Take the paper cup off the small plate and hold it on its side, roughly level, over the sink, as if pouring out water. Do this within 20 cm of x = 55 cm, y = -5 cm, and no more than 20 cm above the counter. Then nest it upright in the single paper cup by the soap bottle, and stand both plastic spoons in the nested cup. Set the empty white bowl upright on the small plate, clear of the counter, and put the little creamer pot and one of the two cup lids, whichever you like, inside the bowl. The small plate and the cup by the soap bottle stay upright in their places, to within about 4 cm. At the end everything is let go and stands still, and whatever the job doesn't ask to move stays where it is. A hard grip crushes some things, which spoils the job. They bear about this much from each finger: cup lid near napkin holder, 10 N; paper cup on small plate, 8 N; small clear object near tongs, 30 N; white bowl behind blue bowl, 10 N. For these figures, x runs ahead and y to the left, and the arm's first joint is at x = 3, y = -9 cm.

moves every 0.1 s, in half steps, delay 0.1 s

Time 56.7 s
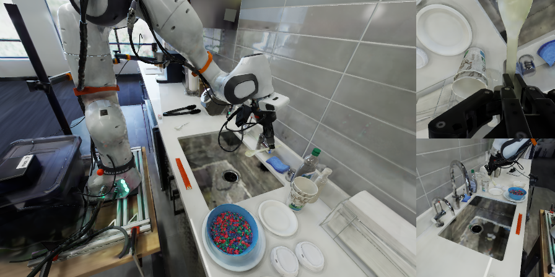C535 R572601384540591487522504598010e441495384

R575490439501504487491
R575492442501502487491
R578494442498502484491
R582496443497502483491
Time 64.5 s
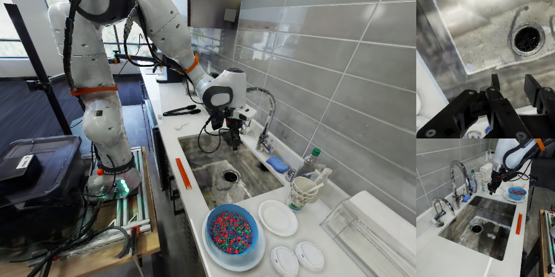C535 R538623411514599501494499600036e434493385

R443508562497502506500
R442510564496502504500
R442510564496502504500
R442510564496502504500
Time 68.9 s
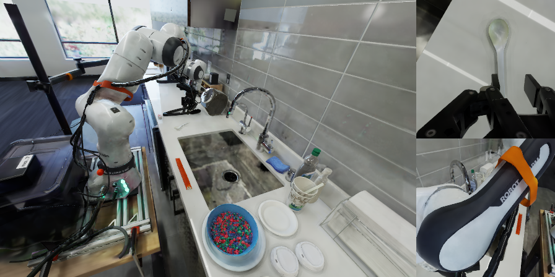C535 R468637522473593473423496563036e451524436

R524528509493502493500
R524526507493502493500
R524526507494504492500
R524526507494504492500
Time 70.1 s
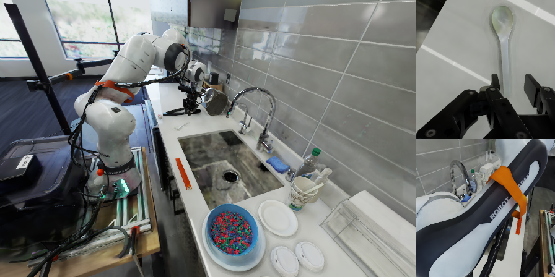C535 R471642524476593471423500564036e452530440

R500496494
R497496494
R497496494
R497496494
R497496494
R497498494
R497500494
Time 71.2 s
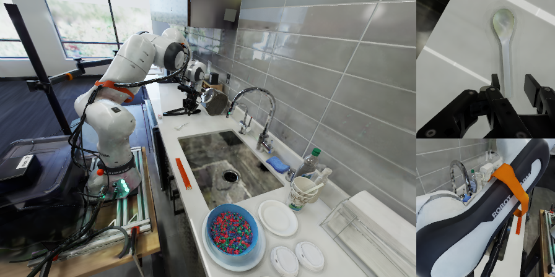C535 R471641523476593470423501564036e452529440

hold
R503502503
R503502503
R502502504
R502502504
R499502504
R499502504
R499502504
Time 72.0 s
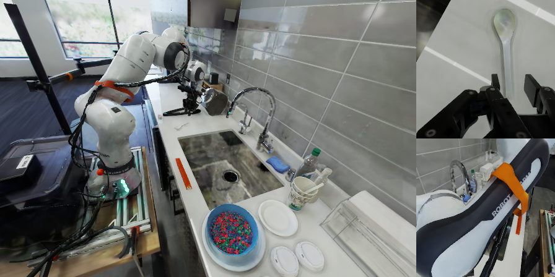C535 R471641523477593471423501564036e452529439

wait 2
R492522503500492503500
R485540505500484503500
R485562507500484503500
R489572509500488500500
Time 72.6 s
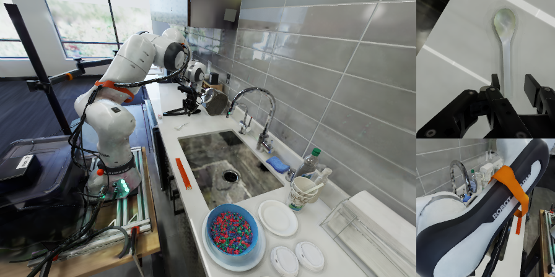C535 R470644523476593470420499561036e452530440

R495572509499492499500
R500554506499494499500
R504544507
R506536508
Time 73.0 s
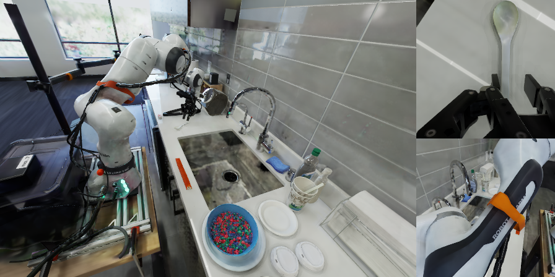C535 R468652523476592470419499559036e453533442

R507532510
R507530510
R509530508
R509530508
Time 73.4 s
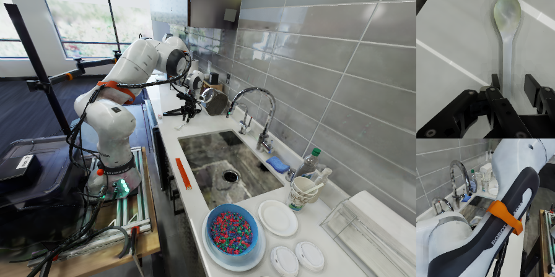C535 R468655523476592470419498558036e453535443

R510530510
R510528510
R510522510
R510518510
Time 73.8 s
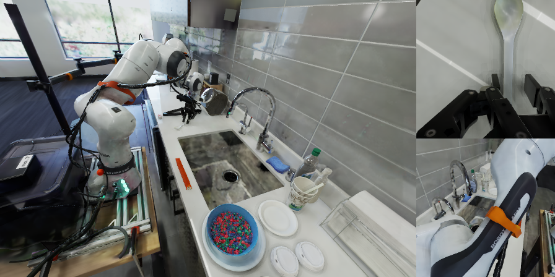C535 R468658523476592470419498558036e453536443

R512512511
R512510511
R512510511
R512510511
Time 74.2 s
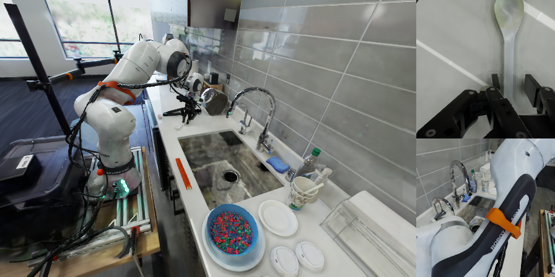C535 R468658523476592470419498558036e453536443

R510510510
R506508508
R503506503
R500504500
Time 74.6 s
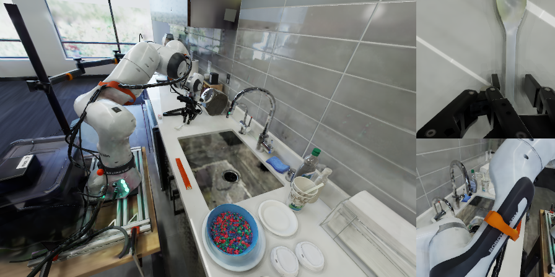C535 R469659525478593470418499558036e453538444

R500504497
R500504497
R500504497
R500504497
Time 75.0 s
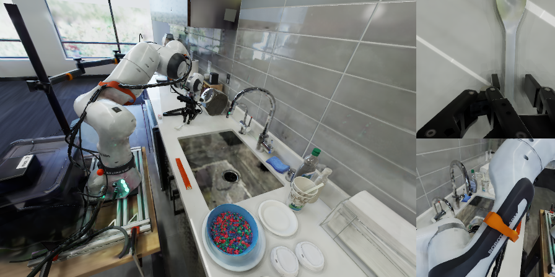C535 R469659525478593469418500557036e453538445

R500504497
R500504497
R500504497500500500465
R500504497500500500465
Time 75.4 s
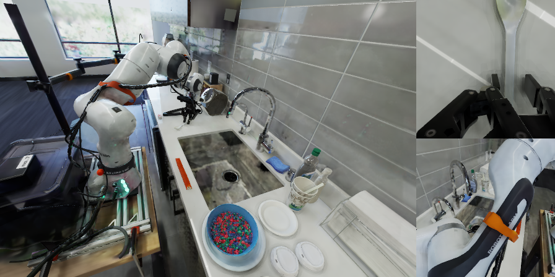C535 R469659525478593469418500557033e453538445

R500504497500500500467
R500506494499500499477
R501506493499500499487
R501504493499502499491
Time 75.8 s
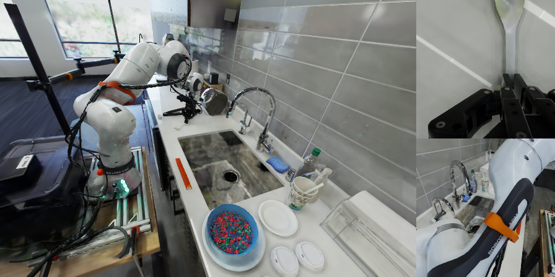C535 R469659525478593469418499557010e453538445

R501504493499502499491
R501504493499502499491
R501504493
R501504493
R501504493
R501504493
R501504493
R501502493
R501502493
R501502493
R501476493
R501452493
R501418493
R500384494
R497394494
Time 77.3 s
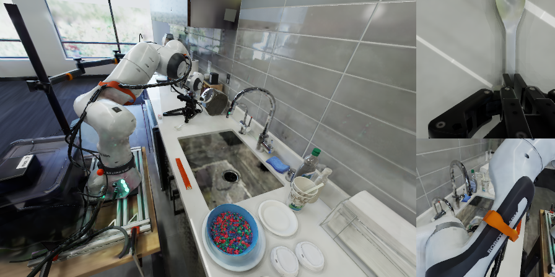C535 R470656525478593469418500557010e453537444

R494414494
R489446492
R484468490
R483478489
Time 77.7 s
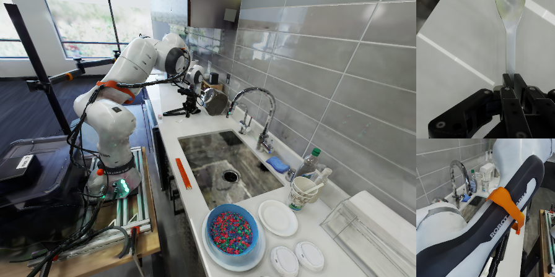C535 R471647526480593469418501557010e452533443

R483478489
R483478492
R486480492
R490484493
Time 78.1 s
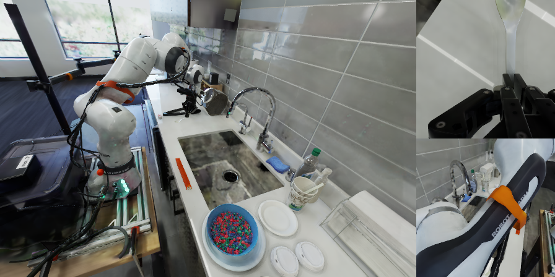C535 R470646525479593469418501557010e451532442

R497490494
R500496497
hold
R501506501
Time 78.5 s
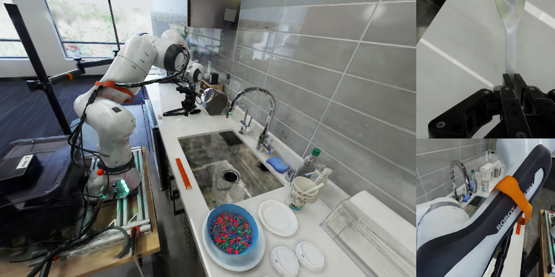C535 R469644524479593469418501558010e451530441

R500506503
R500504506
R500504506
R502504507
R502504507
R502504507
R502504507
R503504506
R503504506
R503504506
R502504504
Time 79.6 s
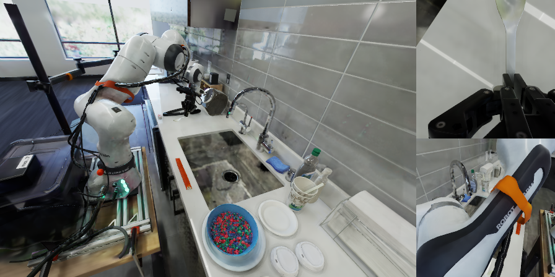C535 R469644524478593469418500558010e451530441

R502504504
R502502504
hold
hold
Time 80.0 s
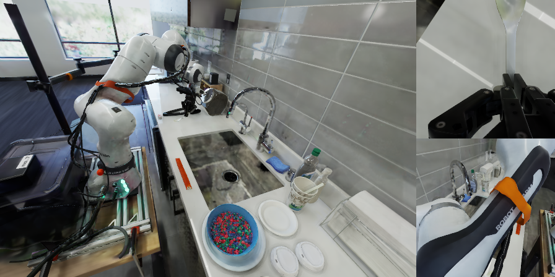C535 R469644524478593469419500558010e451530441

hold
hold
hold
hold
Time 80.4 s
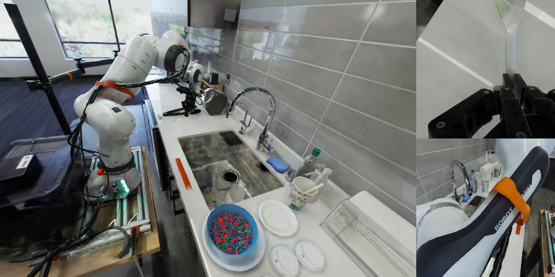C535 R469644525478593469419500558010e452530441

hold
R506490470504508498491
R514482442508518494491
R519476422513526493491
R523464395514532491491
R521454379515534490491
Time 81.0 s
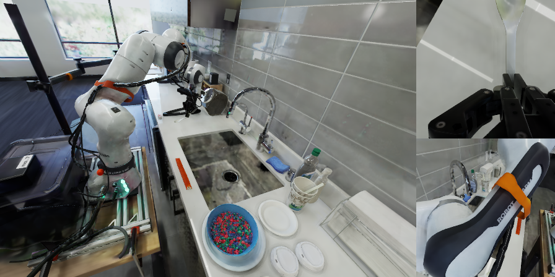C535 R472645522478594475423499564010e452526437

R516452371514534488491
R513452365514534488491
R511454364514534486491
R511458367514534486491
